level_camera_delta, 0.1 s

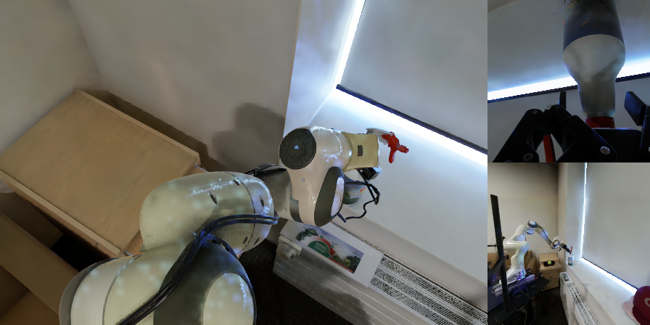R 289 769 488, 58 70 41, -57 -1 82, 73. Camera 1024, 0 85 52, 100 0 0

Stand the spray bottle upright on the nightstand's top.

R503501503500500499501
